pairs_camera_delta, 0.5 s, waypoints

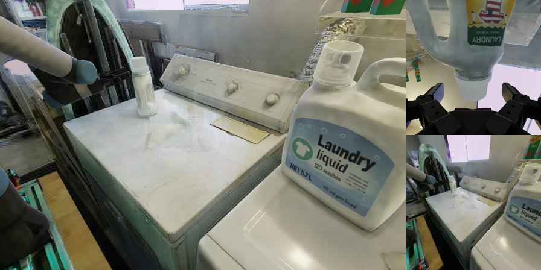R -313 -258 875, 85 -43 29, -47 -42 78, 85. Camera 421, -4 -84 -54

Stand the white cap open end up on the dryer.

position x=+51 y=-26 z=+17 rotation rx=+0.0 ry=-0.3 rz=-0.2
